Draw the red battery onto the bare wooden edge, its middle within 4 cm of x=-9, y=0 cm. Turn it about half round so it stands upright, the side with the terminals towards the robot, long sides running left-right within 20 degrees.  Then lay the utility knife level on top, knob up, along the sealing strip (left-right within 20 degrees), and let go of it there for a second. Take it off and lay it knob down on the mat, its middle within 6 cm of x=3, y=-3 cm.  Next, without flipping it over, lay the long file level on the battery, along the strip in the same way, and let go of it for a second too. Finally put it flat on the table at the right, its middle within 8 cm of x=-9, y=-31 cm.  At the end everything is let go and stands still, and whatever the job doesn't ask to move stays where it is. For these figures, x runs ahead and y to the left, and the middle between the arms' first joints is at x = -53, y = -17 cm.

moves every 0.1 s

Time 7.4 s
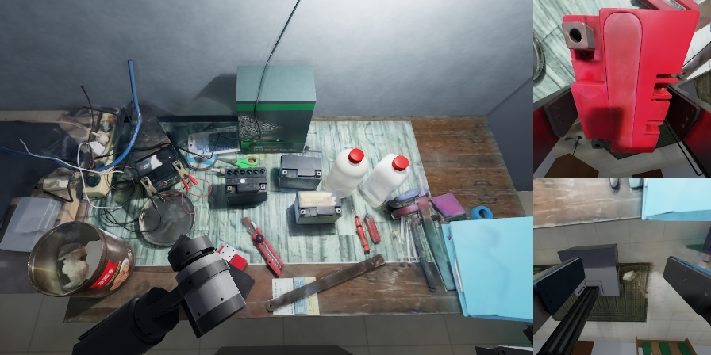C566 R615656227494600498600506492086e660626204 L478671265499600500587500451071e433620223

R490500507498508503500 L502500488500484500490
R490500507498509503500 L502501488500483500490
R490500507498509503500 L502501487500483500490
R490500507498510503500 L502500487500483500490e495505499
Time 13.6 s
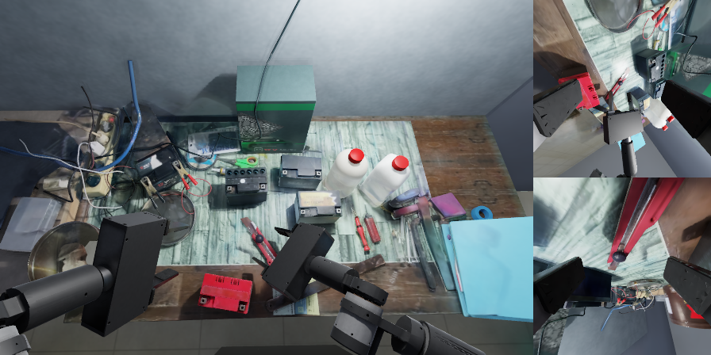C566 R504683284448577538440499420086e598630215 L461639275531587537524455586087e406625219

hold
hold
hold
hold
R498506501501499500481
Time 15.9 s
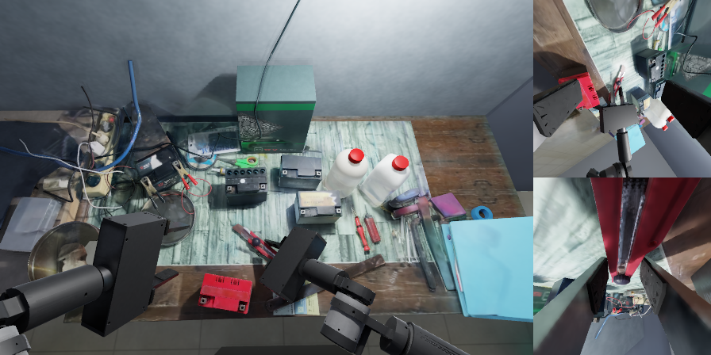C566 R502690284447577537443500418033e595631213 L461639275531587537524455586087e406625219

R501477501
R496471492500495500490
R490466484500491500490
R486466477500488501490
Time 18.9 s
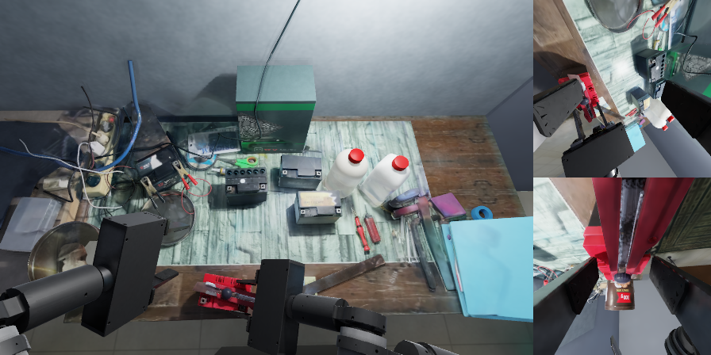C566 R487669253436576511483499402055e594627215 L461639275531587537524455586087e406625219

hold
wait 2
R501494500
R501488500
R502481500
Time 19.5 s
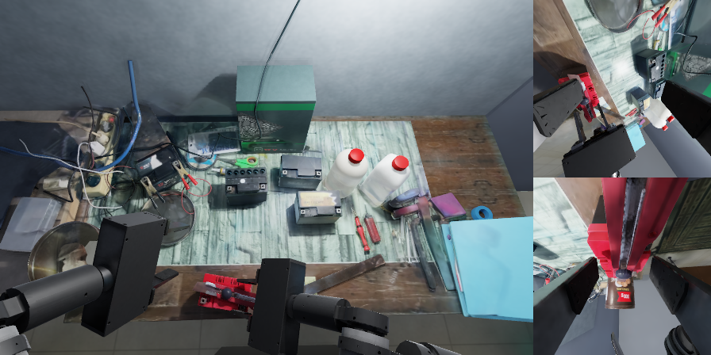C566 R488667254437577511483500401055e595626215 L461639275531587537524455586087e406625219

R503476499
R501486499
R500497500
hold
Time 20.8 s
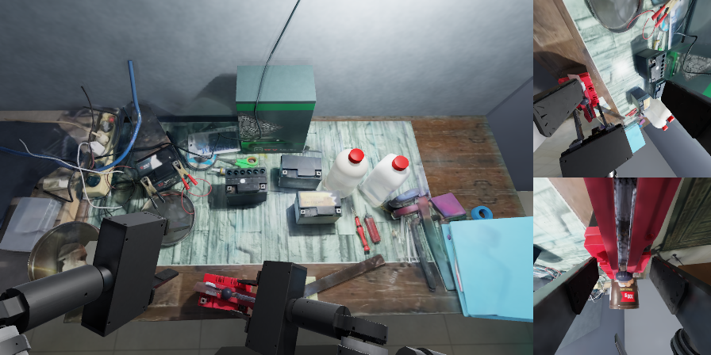C566 R487669254436576514477499403055e595629214 L461639275531587537524455586087e406625219

R500504500500500500460
R500501500500500500460
R500500501500500500470
R500500501500500500470
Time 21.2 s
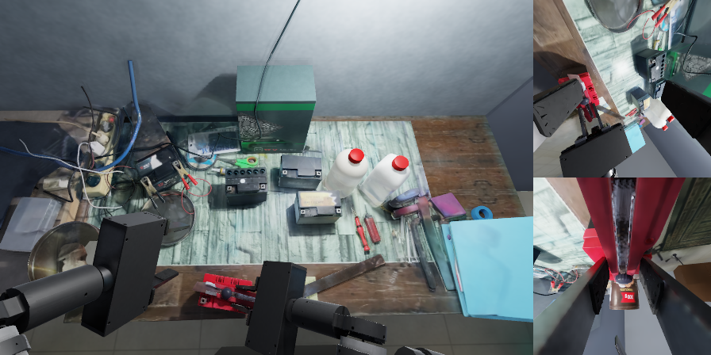C566 R487670254436576515477499403031e595629214 L461639275531587537524455586087e406625219

R500500500500500500470
hold
R500495500
R500491500
R502488503
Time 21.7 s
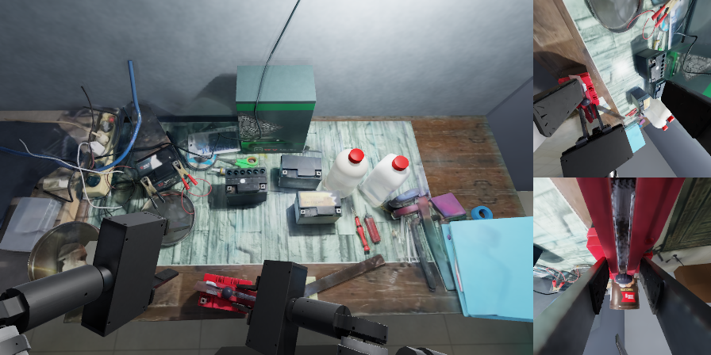C566 R488668254437576515477500403031e595628215 L461639275531587537524455586087e406625219

R504485505
R509484513
R514484519
R509490512
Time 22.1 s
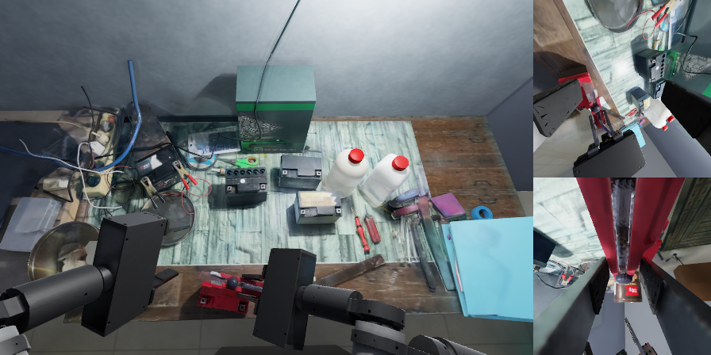C566 R492662259437576515477500403031e597624217 L461639275531587537524455586087e406625219

R502497503
hold
hold
R506494508503501506490
R511487516506502513490
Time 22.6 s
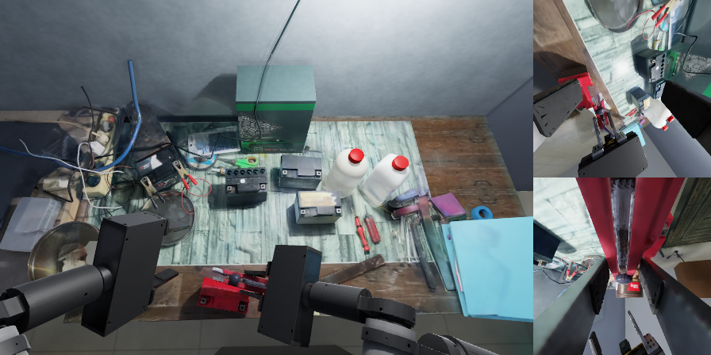C566 R493659262432571517476501403031e601626217 L461639275531587537524455586087e406625219

R514486520506503515490
R514486519506503515490
R514486519506503515490
R514487519506503516490e519528484
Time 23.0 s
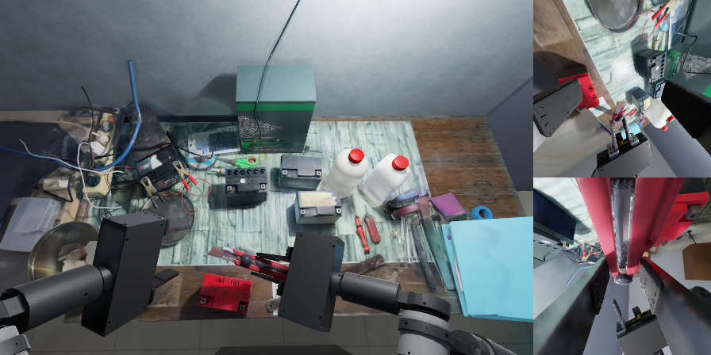C566 R499652270418551527472505404031e613637213 L461639275531587537524455586087e406625219

R514486518506503516490e516527482
R514486518506503515490
R514486519506503515490
R514486518506503515490
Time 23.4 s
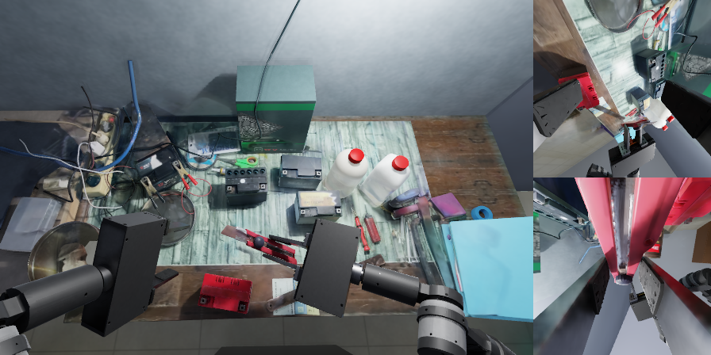C566 R505646278410528534467508406031e619646206 L461639275531587537524455586087e406625219

R514485518506503516490
R514486518506502516490
R508492510489503514490
R502498502471504513490
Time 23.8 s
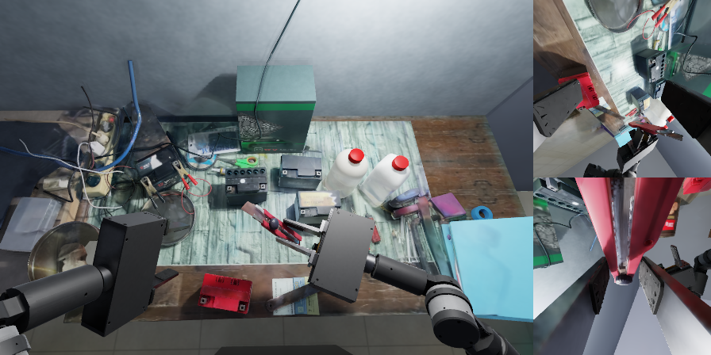C566 R510642284408510539461491409031e621650202 L461639275531587537524455586087e406625219

R500500500465504514490
R500500500459504517490
R500500500458505518490
R500500500458505517490
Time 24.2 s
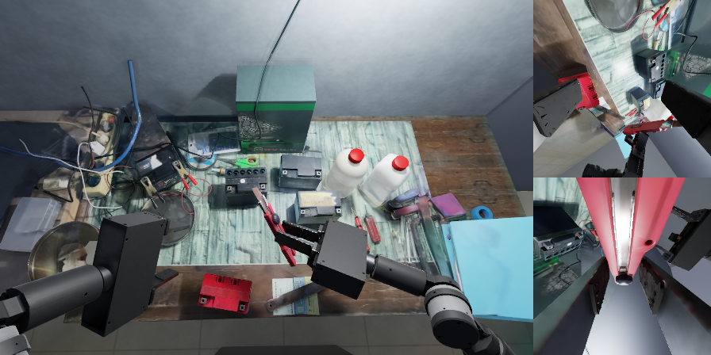C566 R510642284408510538466429438031e619651202 L461639275531587537524455586087e406625219

R500500500459504517490
R499499500459504517490
R499500500458504517490
R500500500458505517490
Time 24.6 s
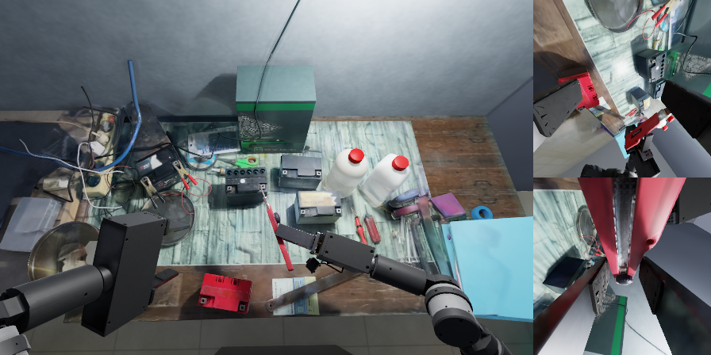C566 R510641284408510538489401499031e617652201 L461639275531587537524455586087e406625219

R500500500464504515490
R500500500470503513490
R500499500484502507490e504498502
Re506497503
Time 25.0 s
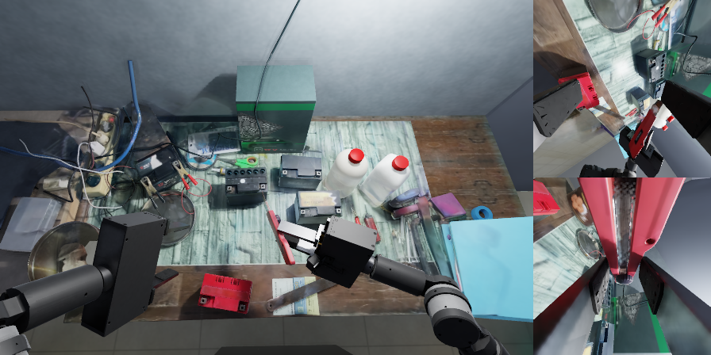C566 R510642284408510538504406534031e616653200 L461639275531587537524455586087e406625219

hold
hold
hold
L503501501501501500500e501502500
L513505503502504497500e502508497
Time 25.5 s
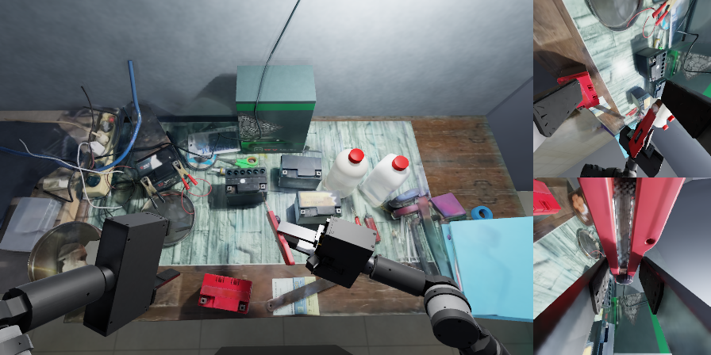C566 R510642284408510538503406534031e616653200 L462640275533587537525454585087e406626219

L525509507504507493500e504518493
L535511510507508489500e507526489
L541512510510509487500e508532485
L543511510512509486500e509535481
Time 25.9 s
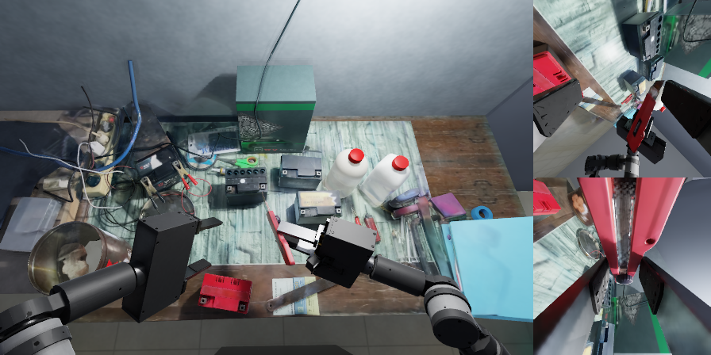C566 R510642284408510538504406534031e616653200 L478644280552575542527439575087e409637214

L542508511513508485500e511536477
L538504511515506485500e512536474
L532500509516504486500e511535471
L524498508516502487500e511532470
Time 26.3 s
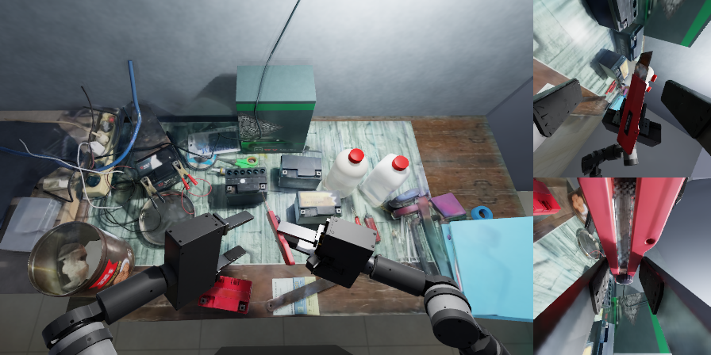C566 R510642284408510538504406534031e616653200 L494644284569550552517418555087e414652203

L517496507515500488500e510528469
L510495506514499491500e509523472
L504496504512498493500e508518475
L501497503509498495500e506513481
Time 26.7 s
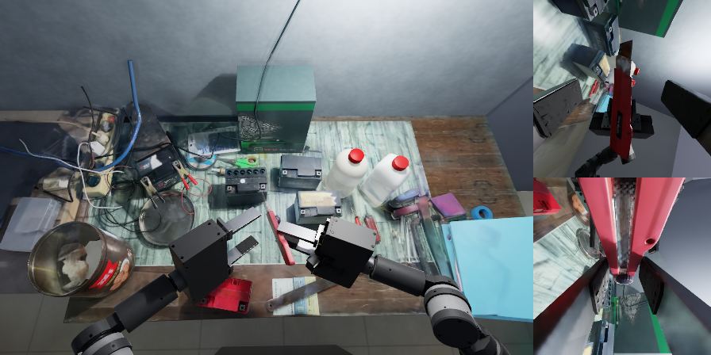C566 R510642284408510538504406534031e616653200 L498642287574529561506407537087e418661192

L500498501505499497500e503507489
Le501503496
hold
hold
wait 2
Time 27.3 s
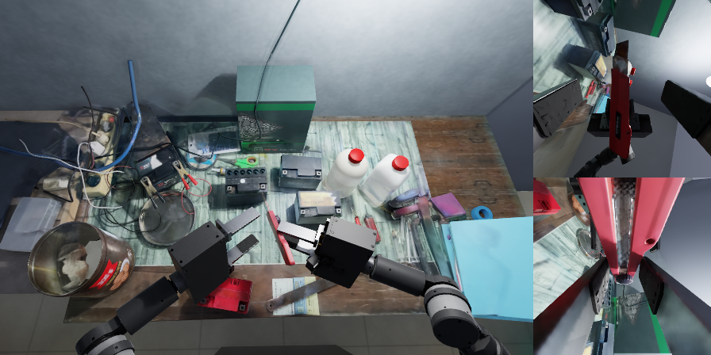C566 R510642284408510538504406534031e616653200 L498642287574526562504406534087e419663189

L505502503500500500465
L510504506501500500465
L512504506501499500489
L511503505
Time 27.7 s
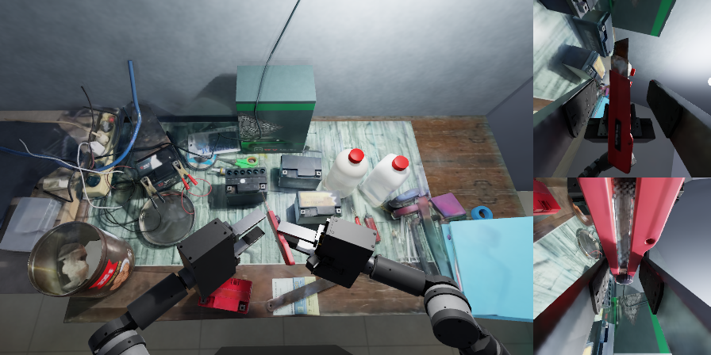C566 R510642284408510538504406534031e617653200 L501643289573525563503406533053e421663190

L510503506e500497506
L510503507501500500500e498496507
Re505497503 L508502506
Re506496504 L507502505
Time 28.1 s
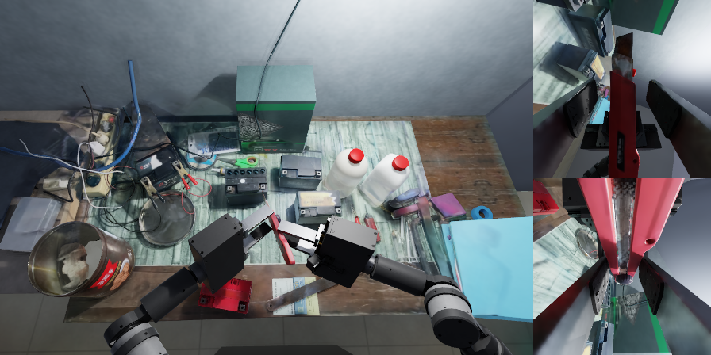C566 R510641284408510538504406534031e617652201 L505644292573524564503405533053e422662192

L507502506
L504501503500500500460
L501500500500500500460e496498503
L500500500500500500471e496498503
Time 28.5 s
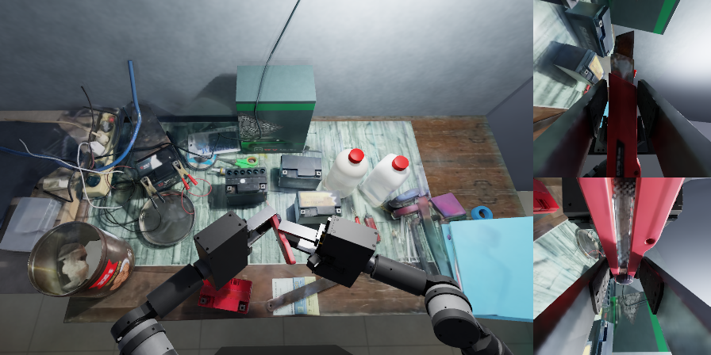C566 R510641284408510538504406533031e618652201 L507645293573524564503405532030e423661193

L500500500500501501471
L500500500500501500471
R500500500500500500540
R500500500499500500540
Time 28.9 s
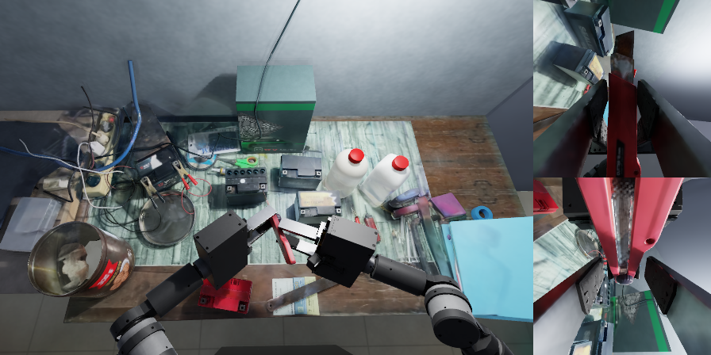C566 R510641284408509538505406534057e618652201 L507644293573524563503405532030e422661193

R500500500500500500528
hold
hold
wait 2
R509493503 L496493499
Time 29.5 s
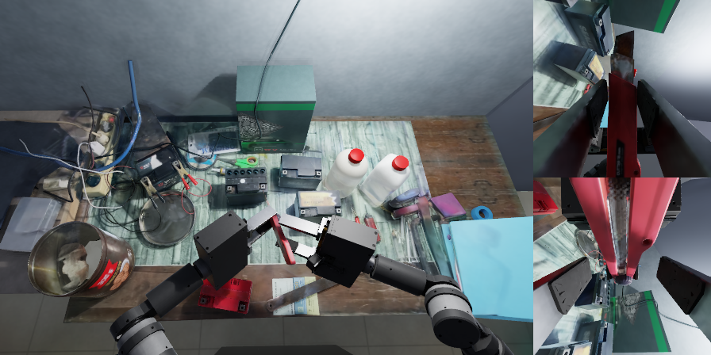C566 R510641284408510538504406534071e619652201 L507644293574525563504405532030e422661193

R518485505 L493487498
R521483506 L492486498
R521483506 L491486498
R521483506 L491486498
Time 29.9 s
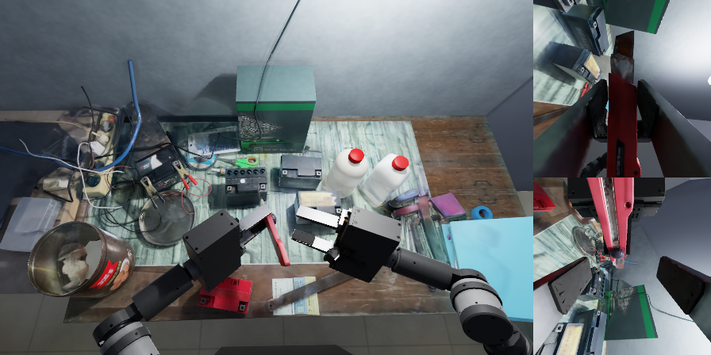C566 R519634287408510538504406534071e624649203 L503638292574525563504405532030e419659196

R521483506 L491486498
R511490504521498491500 L495492498503504506490
R502498501543495482500 L499498499507509512490
R500500500546495481500 L500499500507511512490
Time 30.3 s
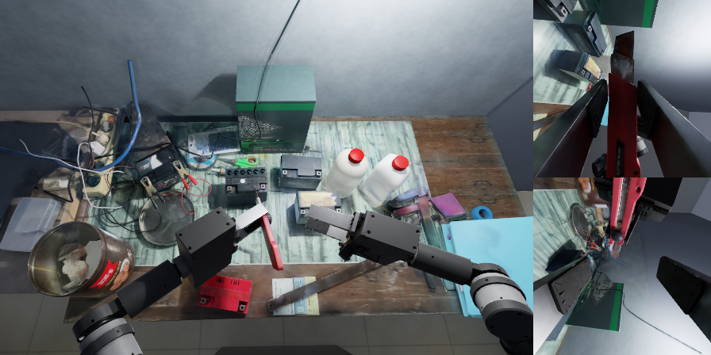C566 R523630288408509538486401491071e627647205 L502635291576529558517405525030e413653201

R500499500546495482500 L500500500507511512490
R500500500547495481500 L500500500507510512490
R500500500546495481500 L500499500507510512490
R500500500546495481500 L499499500507511512490e485473518
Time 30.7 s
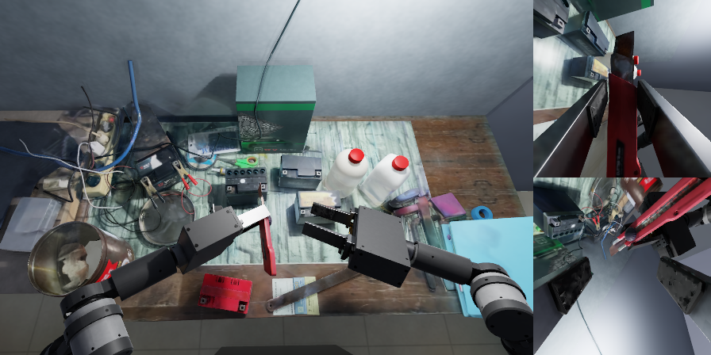C566 R523630288408510538464442427071e628647205 L502635291579538549538408510030e406644208

R500500500546495481500 L499499499507511512490
R500500500525498490500 L500499500504506507490
R500500500504500499500
hold
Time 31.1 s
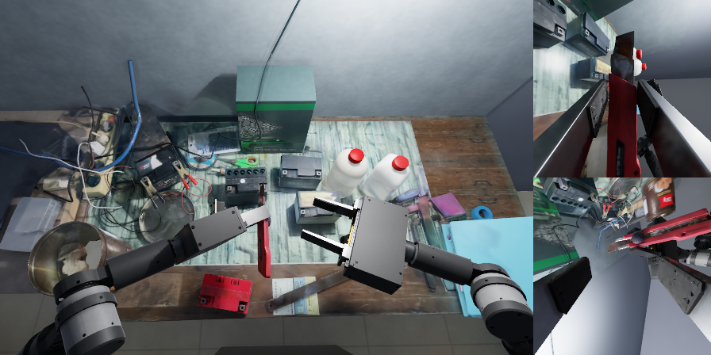C566 R523629288408509538461473412071e628646205 L502635291579542545546411502030e404638212

hold
hold
L500502500e500500500
L500506501502501503490e502499501
L501511503504503507490e504498503
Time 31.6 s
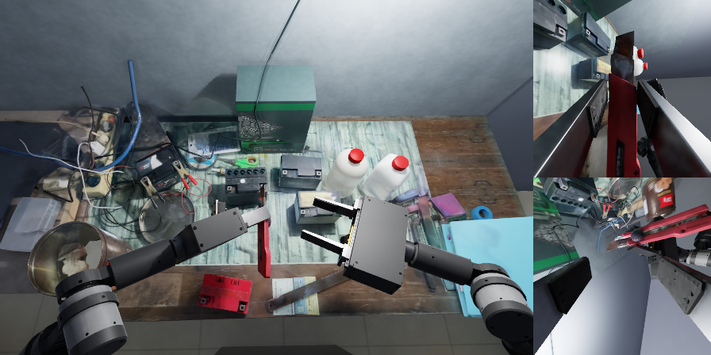C566 R523629288408509538461473412071e628646205 L502637291578544545549413500030e404637212

L502516505505505509490e505496504
L502520505507506511490e506495505
L502525505508508513490e507495505
L501528506509510515490e509493507
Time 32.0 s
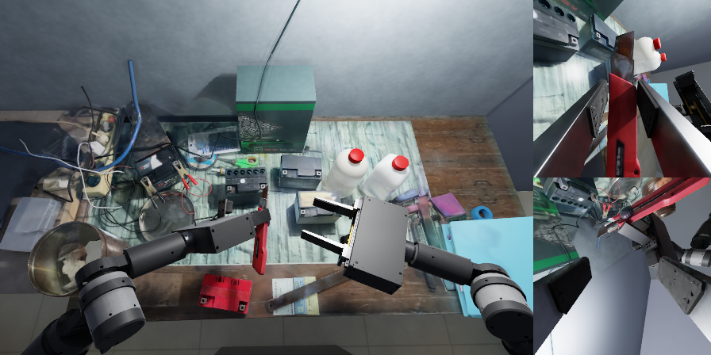C566 R523629288408509538461473412071e628646205 L502648294573554542564425484030e407635214

L500529506509511517490e510492507
L499530505509512518490e511492507
L497530504510513518490e510492507
L495531504510514518490e510492507
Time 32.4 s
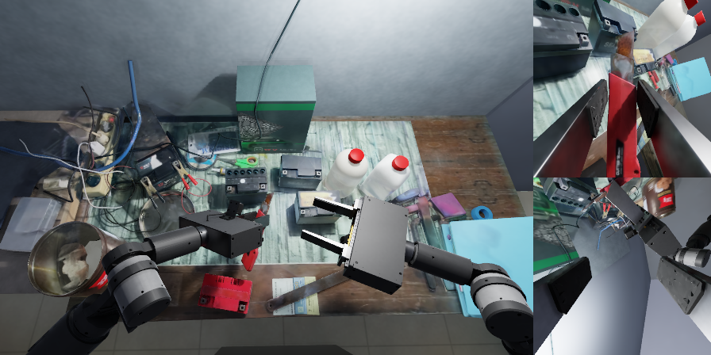C566 R523629288408509538461473412071e628646205 L501661296564567538576449460030e411632218

L494530504509515518490e511491507
L492528503508515518490e511490507
L491526502508515518490e510490506
L490523502507515516490e510491505
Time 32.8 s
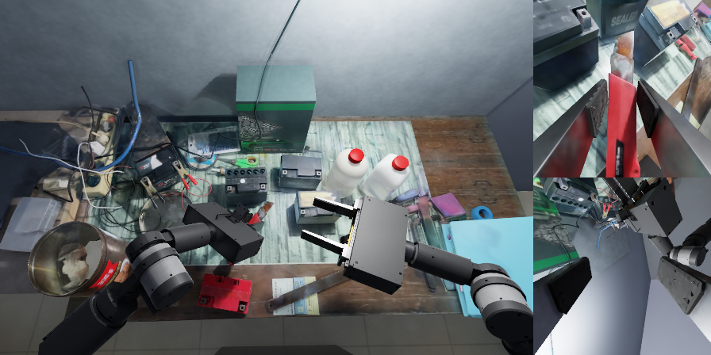C566 R523629288408509538461473412071e628646205 L497674297552579533574478437030e415628220

L489520502506514515490e510492505
L490517501505513513490e509492504
L491514501504512511490e507493504
L491511501503509509490e506494503
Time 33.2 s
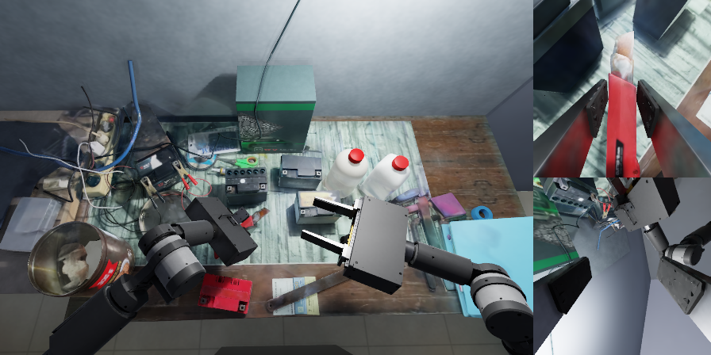C566 R523629288408509538461473412071e628646205 L492681298542585530563496422030e419625222

L493507501502506507490e505496502
L497504500501504504490e504497501
Le501499501
hold
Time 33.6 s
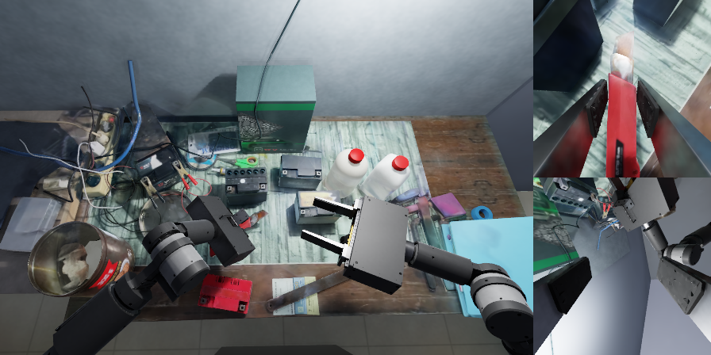C566 R523629288408509538461473412071e628646205 L491683298539587529559501419030e420624222

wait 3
L500506501
L499512500
L500511500
L500510500
